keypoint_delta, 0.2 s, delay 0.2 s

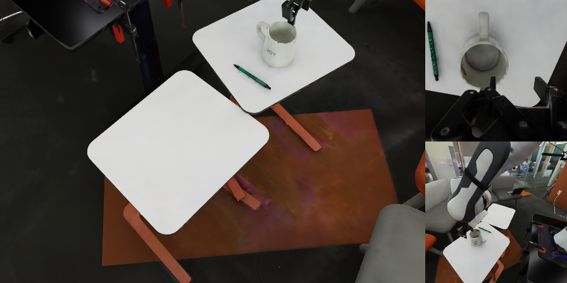R 238 922 873, 7 100 5, 66 -8 75, 61. Camera 1076, 0 89 45, 100 0 0

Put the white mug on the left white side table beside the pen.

R491471507493498501489504493
